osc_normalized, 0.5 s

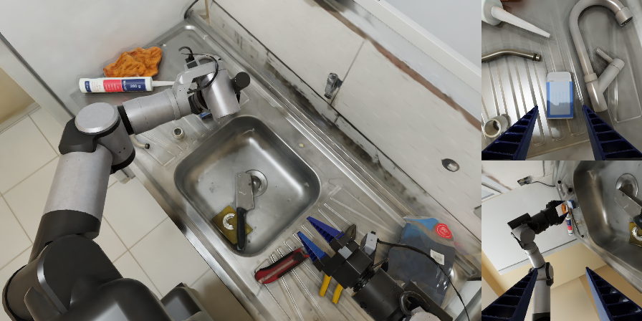R 392 23 174, 5 99 -16, -36 -13 -93, 67. L 463 497 54, 12 49 -86, 97 -23 0, 64. Camera 197 30 925, 24 27 -93, 75 -67 0

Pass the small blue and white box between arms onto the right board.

[0.000, 0.000, 0.000, 0.000, 0.000, 0.000, -0.32, 0.019, 0.082, -0.145, 0.000, 0.000, 0.000, -0.24]
